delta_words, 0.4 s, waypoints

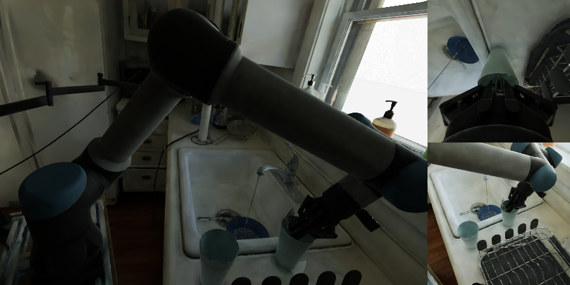R 274 401 390, -57 82 0, -2 -1 -100, 13. Camera 525, 6 42 90, 99 -14 0

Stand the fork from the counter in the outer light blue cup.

R left 1 down 1 tipaway 0 open 15
